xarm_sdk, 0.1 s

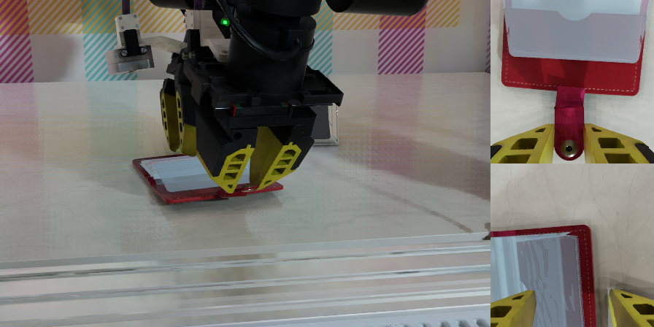R 272 33 19, -26 31 -92, 96 18 -21, 50. L 114 -5 33, 27 13 -95, 27 -96 -5, 19. Camera -373 65 197, 94 -14 -30, -14 -99 0
right.set_servo_cartesian([271.9, 32.6, 18.8, -167.0, -20.0, 96.1])
right.set_gripper_position(456)
left.set_servo_cartesian([114.5, -5.0, 33.1, -177.1, -17.2, 15.0])
left.set_gripper_position(177)

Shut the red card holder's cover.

right.set_servo_cartesian([272.0, 32.7, 19.0, -167.2, -19.9, 96.1])
right.set_gripper_position(460)
left.set_servo_cartesian([126.1, 0.1, 60.7, -177.6, -15.3, 13.7])
left.set_gripper_position(0)
